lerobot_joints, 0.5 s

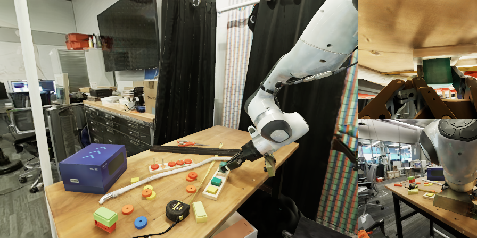R joints -7 0 -16 -150 104 148 -133, 484 -135 32, 68 25 -69, -28 96 6, 37. Camera 115 474 432, 71 -66 -25, -68 -73 -3
{"j1.pos": -7.0, "j2.pos": 0.0, "j3.pos": -16.0, "j4.pos": -149.8, "j5.pos": 103.8, "j6.pos": 147.7, "j7.pos": -133.4, "grip.pos": 45}

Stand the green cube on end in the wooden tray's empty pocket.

{"j1.pos": -6.0, "j2.pos": -0.6, "j3.pos": -15.1, "j4.pos": -150.7, "j5.pos": 106.8, "j6.pos": 150.6, "j7.pos": -136.7, "grip.pos": 0}
